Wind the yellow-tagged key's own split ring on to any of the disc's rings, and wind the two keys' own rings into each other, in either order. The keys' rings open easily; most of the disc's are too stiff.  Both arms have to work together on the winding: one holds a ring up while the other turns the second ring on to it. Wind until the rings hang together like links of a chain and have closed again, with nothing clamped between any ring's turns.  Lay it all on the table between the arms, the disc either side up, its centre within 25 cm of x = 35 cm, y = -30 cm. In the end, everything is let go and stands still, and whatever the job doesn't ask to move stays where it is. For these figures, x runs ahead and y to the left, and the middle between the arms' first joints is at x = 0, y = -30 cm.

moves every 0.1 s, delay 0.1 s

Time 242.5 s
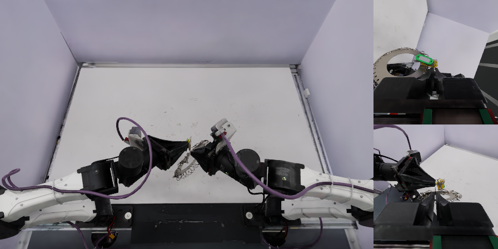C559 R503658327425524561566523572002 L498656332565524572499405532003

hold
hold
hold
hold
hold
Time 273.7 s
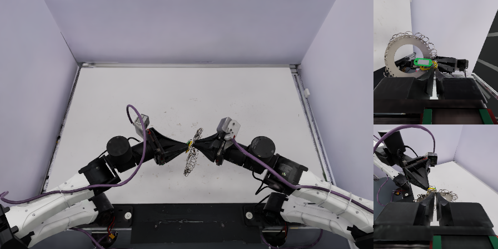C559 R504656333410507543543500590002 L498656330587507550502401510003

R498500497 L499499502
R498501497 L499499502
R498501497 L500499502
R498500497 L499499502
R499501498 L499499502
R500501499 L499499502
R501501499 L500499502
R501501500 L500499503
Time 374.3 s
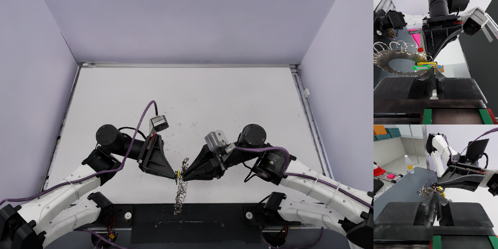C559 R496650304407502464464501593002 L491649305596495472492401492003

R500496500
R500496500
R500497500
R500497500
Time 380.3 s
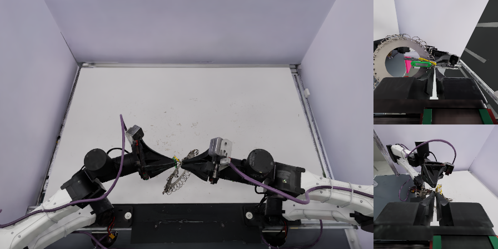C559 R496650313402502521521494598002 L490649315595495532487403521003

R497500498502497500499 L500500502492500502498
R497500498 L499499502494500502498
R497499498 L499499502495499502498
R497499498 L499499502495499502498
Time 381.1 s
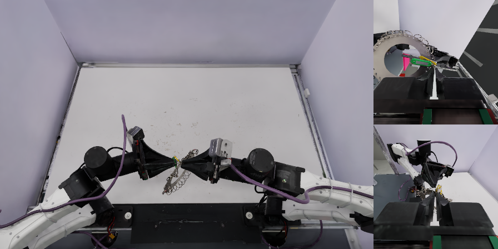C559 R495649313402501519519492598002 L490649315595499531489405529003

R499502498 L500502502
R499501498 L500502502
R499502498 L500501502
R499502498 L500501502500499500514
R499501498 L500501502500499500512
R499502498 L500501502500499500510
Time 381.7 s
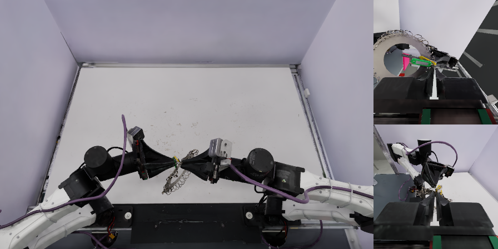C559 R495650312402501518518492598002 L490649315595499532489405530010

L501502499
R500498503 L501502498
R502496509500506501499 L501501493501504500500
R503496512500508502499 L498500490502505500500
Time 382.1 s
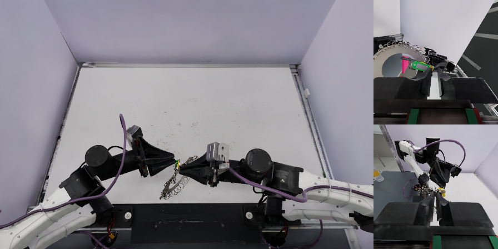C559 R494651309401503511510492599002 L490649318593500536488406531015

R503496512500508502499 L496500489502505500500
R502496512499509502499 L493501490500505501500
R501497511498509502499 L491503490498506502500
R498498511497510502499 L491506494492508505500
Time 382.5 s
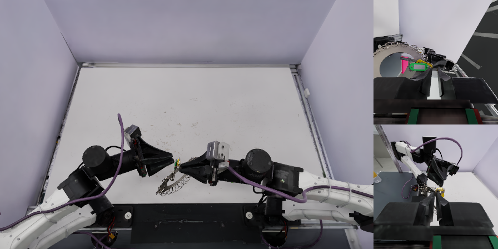C559 R494651311401503515515493599002 L488648318593499536487405530015

R496499510495511502499 L491506495488511507500
R493500511494513501499 L493505495484514508500
R491502512493515501499 L495507494480516508500
R491501513493516501499 L497511493478518509500
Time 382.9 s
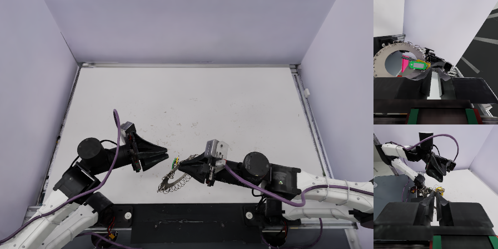C559 R493652312403504524524497597002 L484648322593506535492408538015

R492497515493517503499 L496512492476519509500
R493492515493517504499 L496510491477519508500
R494489515494516505499 L496509489480518507500
R495485512495512505499 L497508485484516505500
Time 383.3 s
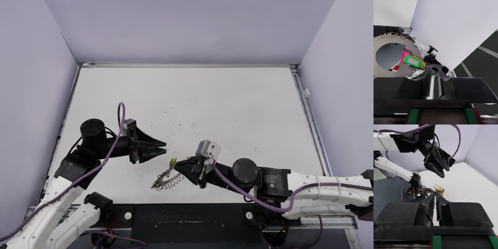C559 R490657315408509538538503592002 L483650327595522523505419558015

R496482511496511506499 L497506484486515504500
R496481510496511506499 L497505486487514503500
R495483508496509506499 L496503487488512503500
R495485507496509505499 L496502488488512502500
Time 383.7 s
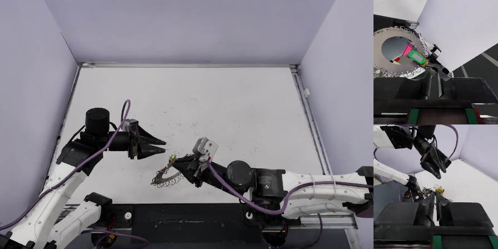C559 R489657317412509546547507588002 L482652328595529513513426566015

R495486508496509504499 L496503488487511502500
R496485506497507504499 L497503486489510501500
R497484504498504504499 L498500483493509499500
R499486503499503504499 L499497481495508498500
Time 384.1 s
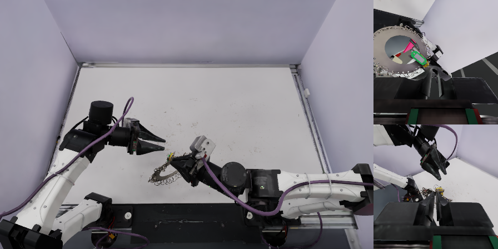C559 R488657318415510551552509585002 L482654330594535508519433572015

R499487502500501503499 L499495483497507497500
R499487501500501503499 L499494485497506496500
R498487501500501503499 L500494486497506496500
R499488501 L500494487497505496500
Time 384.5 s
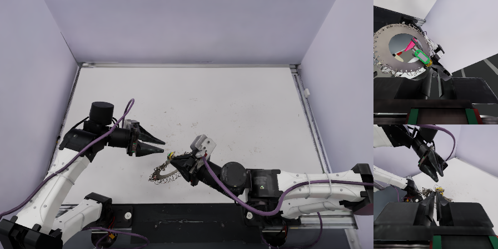C559 R488655319415509553553511584002 L482654328594535504521434573015

R499492500 L500495490498504497500
R499498500 L500496493499503498500
L500498496
hold
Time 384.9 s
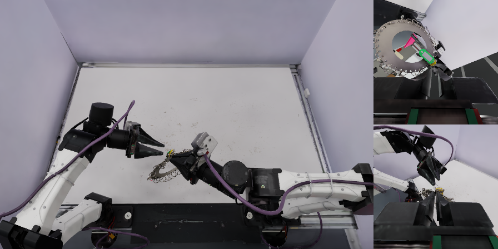C559 R488653319416507553554512584002 L481653325595532501522435573015

hold
hold
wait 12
L499499501505499506500
L499498500509499510500
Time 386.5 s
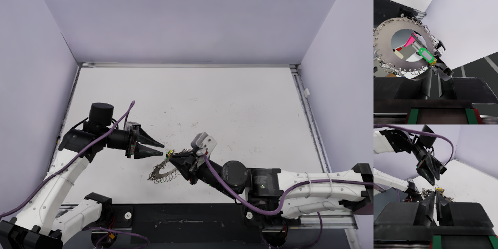C559 R488653319416507553554511584002 L481652325595532500522435573015

L499497499513499515500
L500502497514499519500
L500507496514499522500
L499510497514499523500
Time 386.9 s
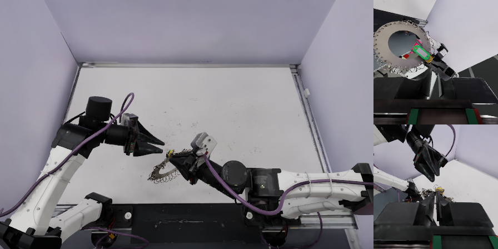C559 R488653319416507553554511584002 L482648325591541506529427562015

L498512499514498524500
L498513500514498524500
L498513501514497523500
L498514503514497522500
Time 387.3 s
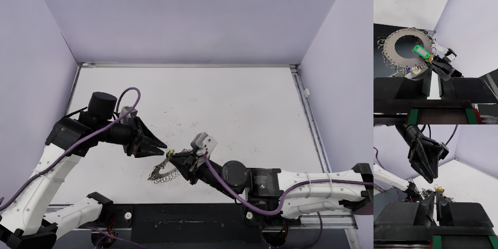C559 R488653319416507553554511584002 L483647323582556513544425549015

L498514505511496519500
L498514507509496516500
L498514508506496511500
L498512508503496508500
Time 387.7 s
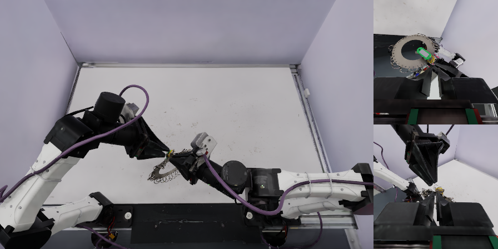C559 R488653319416507553554511584002 L484648322573566519555427540015

L498509506502497505500
L498507504501498503500
L499506503501498503500
L499506502
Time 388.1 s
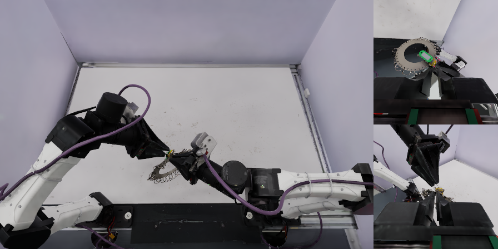C559 R488653319416507553554511584002 L484650323570568522557428539015

L499505502
L499504502
L499504501
L500503500
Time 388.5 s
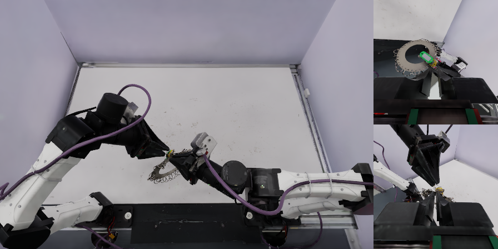C559 R488653319416507553554511584002 L484650324569568524558428539015

L500503500
L500502499
L500502500
L500502500
L500502500
L500502500
L500502500
hold
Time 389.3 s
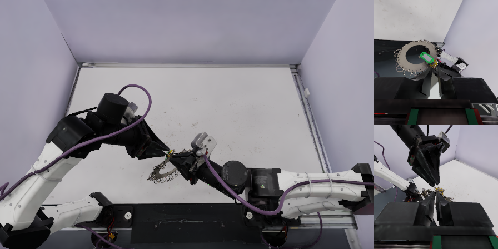C559 R488653319416507553554511584002 L484651324568569524558429539015

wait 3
L501500499
L502500498
L502500498
L502499499
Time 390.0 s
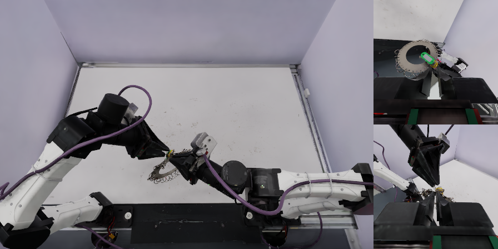C559 R488653319416507553554511584002 L484651324568569523558429540015

L501498499500500499485
L501498500501500499485
L501498500501501499493
L501498500
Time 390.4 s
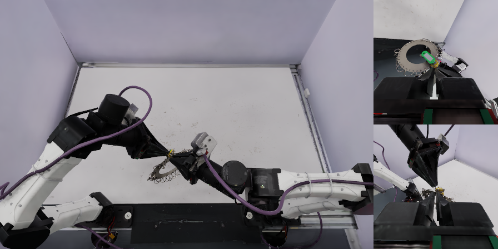C559 R488653319416507554554512583002 L484652323568570523558430541003

L501498500
L501498500
L501498500
L501498500
L501498500
hold
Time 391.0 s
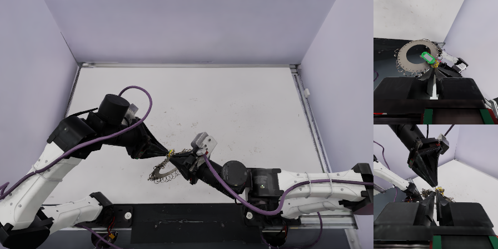C559 R488653319416507554554512583002 L484652323568570523558430541003

hold
hold
hold
hold
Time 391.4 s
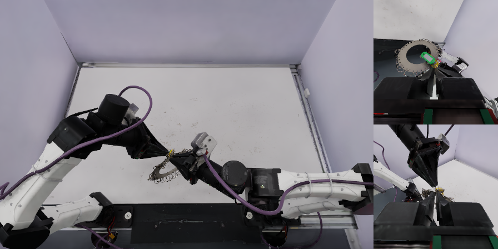C559 R488653319416507554554512583002 L484652323568569523559429540003

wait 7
R501498499501499502499 L500496500502500495498
R501495499501499504499 L500494499505501490499
R501493498502498505499 L500491499508501486499
R501490498502498506499 L500489499510500484499
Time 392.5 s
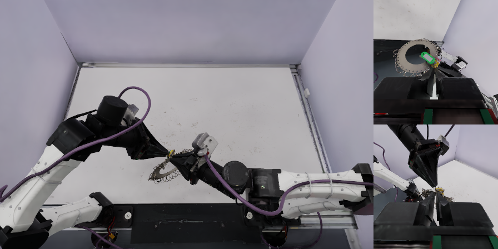C559 R488653319415506553553512584002 L484652323572565524555426538003

R501490498502497507499 L501487500510499484499
R502490499503497506499 L501487501510498484499
R503490499504497506499 L501487502509498484499
R503490499504497505499 L501487503509497483499
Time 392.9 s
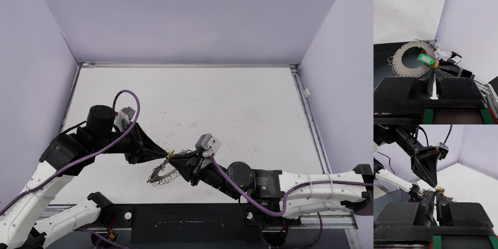C559 R488651317413500549548515586002 L483650321581551529543415530003

R503490500504497506499 L502487503509496483499
R503490500504497505499 L502486503509494483499
R504489499504495506499 L501485503509494483499
R504488499504494505499 L501484504509492483499
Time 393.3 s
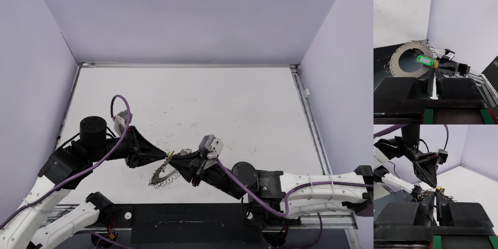C559 R488649316411495545544516589002 L483648320588534533528407522003

R505490497504492504499 L502486503508494485499
R506491496504490502499 L502486502508495487499
R506492496504490502499 L501486502507496489499
R505495498503494501499 L501489504505496492499
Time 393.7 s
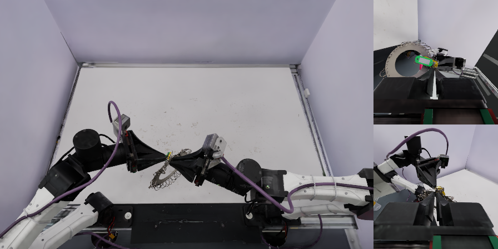C559 R489647314407491536534515593002 L483646317591518536514402515003

R503499500503497499499 L500493505502496496499
R502502502 L500496507500496498499
R501503503 L500497508500495499499
R501503503 L500498508500495499499
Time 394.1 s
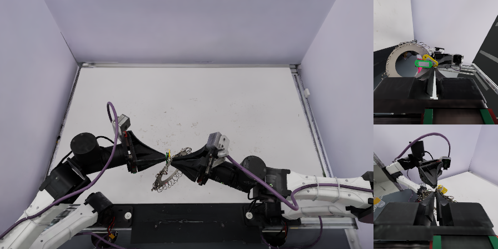C559 R489645314406489531530515594002 L484645317593513536509401512003

R501503503 L500498508500495499499
R501504503 L500498508500495500499
R501503502 L499498507500496500499
R500504501 L499498506
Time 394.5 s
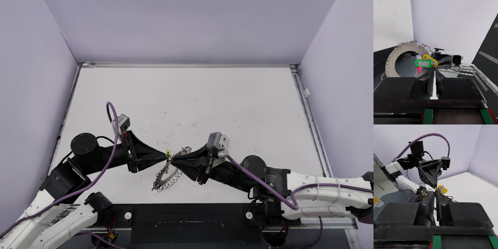C559 R490645314406488532530513594002 L484645317592513538509401512003

R500504500 L499498504
R500503500 L500498503
R500503500 L500498501
R500503500 L500497500
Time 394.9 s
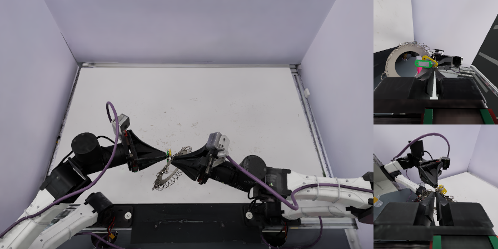C559 R490646314406489532531512594002 L484645318591513538509401513003

L499497500
L499497499
L499497499
L499497499
L499497499
L499497499
L499497499
L499497499
L499497499
L499497499
L499497499
L500497499
R502502495502494498499 L502498495502506501499
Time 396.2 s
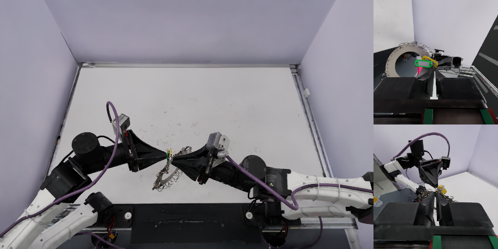C559 R490646314406489532531512594002 L484645318591514538509401513003

R503502491504488497499 L504499490504512502499
R505503486506482496499 L506500486505518503499
R504505482507478494499 L508502482506523504499
R503506479507476494499 L508503478506524504499
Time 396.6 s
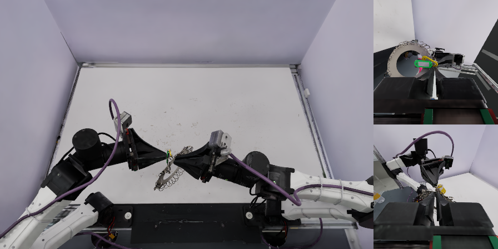C559 R491646314404490525524510597002 L485645317594515532512401510003

R502505478507477494499 L507503477505523503499
R502503477506478495499 L505502477505521502499
R502502478504479496499 L504501478504520501499
R502502480503480496499 L503501480504519501499
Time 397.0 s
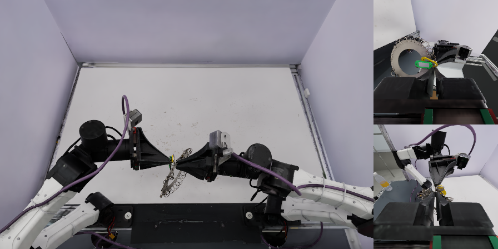C559 R492647311400493507507505600002 L487645314597517516517401503003

R502503482502481496499 L503502481503519501499
R501503484502484496499 L502502483502515501499
R500503487502488497499 L500503486501511501499
R499502490501492498499 L499503488500508500499
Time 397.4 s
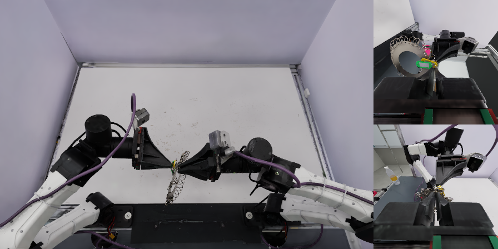C559 R493647308400495494494503600002 L488645312598518505518402497003

R499501492501494499499 L499503490499506500499
R499501493501495499499 L499502491498505500499
R499501494501495499499 L499502492498505500499
R499501495500496499499 L499502493498504500499
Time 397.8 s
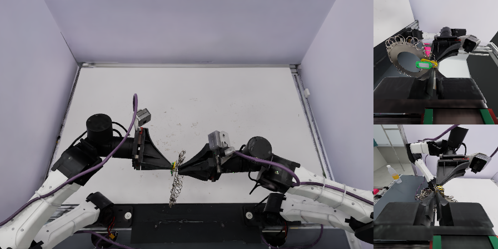C559 R493647307401496490490502599002 L488646310598517501518402496003

R499501496 L500503495498503501499
R500501498 L500503497
L500503499
L500502500
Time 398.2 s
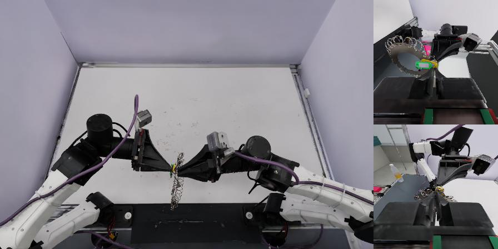C559 R493647306401496487487502599002 L488646309598518499518402496003

hold
hold
hold
hold
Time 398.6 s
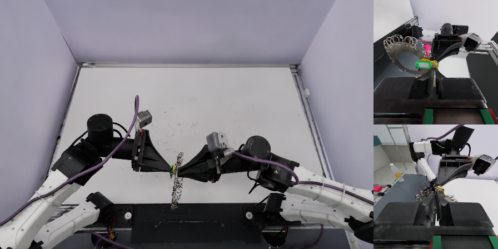C559 R493647306401497487487503599002 L488646309598518498518402497003

hold
hold
hold
hold
hold
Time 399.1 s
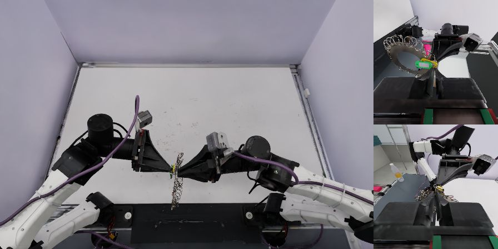C559 R493648306401497487487503599002 L488646309598518498518402497003

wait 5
R501500497501495499499 L502501497502504500499
R502501495501491498499 L503503494503508501499
R502501494501490498499 L503503493503509501499
R502501491501488498499 L503503490503512501499
R502502489502486498499 L503504487503514501499
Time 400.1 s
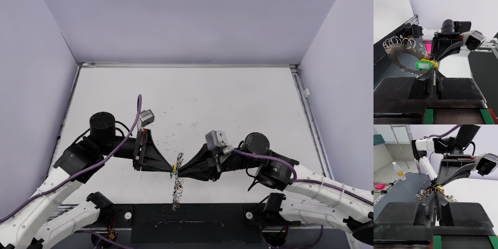C559 R494648306402499481481504598002 L489647309598519494519402494003

R502500490502487499499 L502504487503513501499
R502500490502486499499 L502503487504513501499
R502500489502485499499 L502504486504513501499
R502500491502487499499 L501504487502512501499
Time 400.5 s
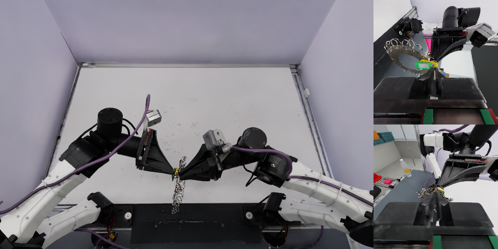C559 R494649304404501471472505596002 L490647307597520485519402489003

R501500493503491500499 L500504490501509501499
R500499496503495501499 L499504493500506501499
R500498497503497502499 L499502494500504501499
R499497498502498502499 L499502494499503501499
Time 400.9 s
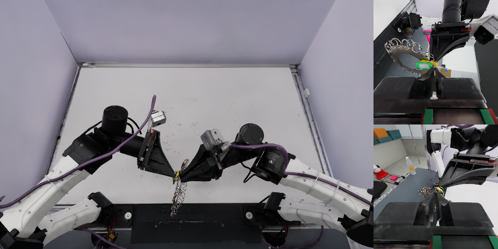C559 R495649303407503464465506593002 L490648306595521479518403485003

R499497499502498502499 L499502494499503501499
R499497499502499502499 L499502495
R499497500 L499502496
R499496501 L499501497
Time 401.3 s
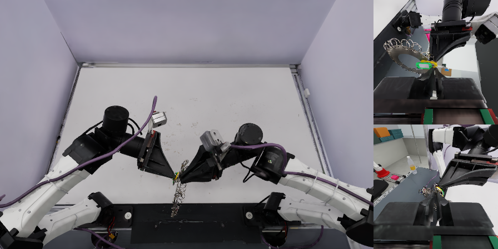C559 R495649302407503462463505593002 L490648305595522478518403484002

R499496501 L499501498
R499496501
R499496501
R499497501
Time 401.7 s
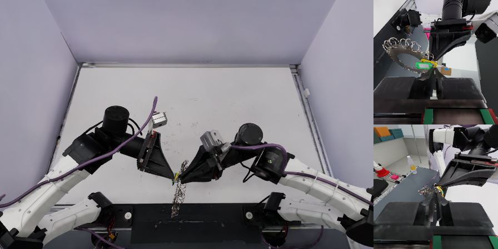C559 R495649302408503462462505592002 L490648305595521477518403485002

R499497501
R499497501
R499497500
R500497500
R500498501
R500498501
R500498501
R500498501
R500498501
R500498501
R500498501
R500498501
hold
R500499499500497500499 L501502498500502501499
R501499497499493499499 L502502495501505501499
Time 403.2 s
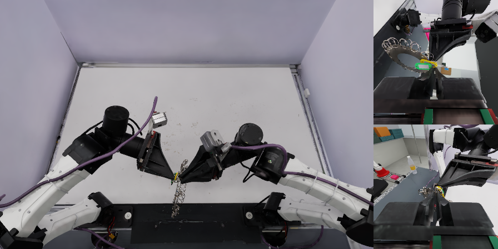C559 R495649302408503462462504592002 L490648304595521476518403484002

R502500495498489498499 L503503493501508501499
R503500493497486497499 L504502491502510501499
R503500494497486496499 L504501491503510500499
R504499495496486496499 L504501491504510499499
